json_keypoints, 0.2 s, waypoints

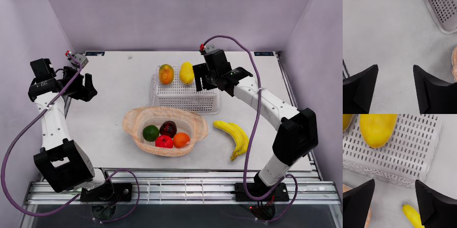R 398 -94 202, 71 21 -67, 29 -96 0, 64. L 340 369 239, 73 -34 -59, -42 -91 1, 59. Camera -204 30 933, 52 2 -85, 0 -100 -2
{"right": {"points": [312.6, -119.2, 282.4, 386.1, -53.2, 202.3, 410.5, -133.8, 202.6]}, "left": {"points": [252.7, 409.6, 310.2, 324.0, 332.8, 239.6, 357.0, 404.6, 239.2]}}

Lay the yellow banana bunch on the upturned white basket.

{"right": {"points": [288.0, -153.8, 280.1, 355.0, -83.0, 200.3, 388.9, -151.6, 204.7]}, "left": {"points": [252.5, 409.6, 310.0, 323.8, 332.9, 239.4, 356.8, 404.7, 238.9]}}
